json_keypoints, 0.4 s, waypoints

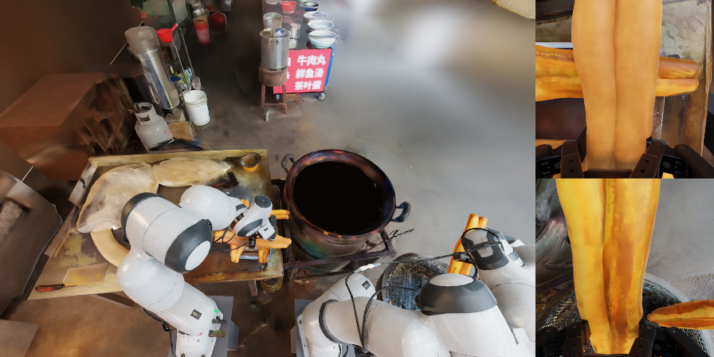R 210 -817 243, 32 -8 -94, -25 -97 0, 52. L 327 62 89, -4 18 -98, -100 1 4, 62. Camera -120 -38 1156, 62 2 -78, 4 -100 0
{"right": {"points": [171.5, -806.6, 356.0, 218.9, -781.4, 242.7, 201.1, -851.6, 242.8]}, "left": {"points": [332.3, 40.9, 207.3, 286.2, 62.4, 91.1, 368.3, 61.9, 87.5]}}

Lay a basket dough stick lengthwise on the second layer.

{"right": {"points": [197.5, -774.9, 359.2, 238.3, -747.3, 243.8, 221.2, -818.1, 243.8]}, "left": {"points": [332.6, 40.7, 207.5, 272.9, 62.4, 91.9, 382.4, 61.5, 87.1]}}
